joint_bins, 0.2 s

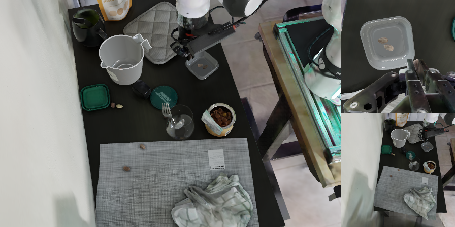R joints 75 -42 -100 -144 -61 132 93, 415 -140 86, 0 1 -100, 95 33 0, 12. Camera 607 496 1039, -9 -42 -90, -98 20 0

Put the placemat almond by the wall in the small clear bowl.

135 129 114 123 116 138 135 0
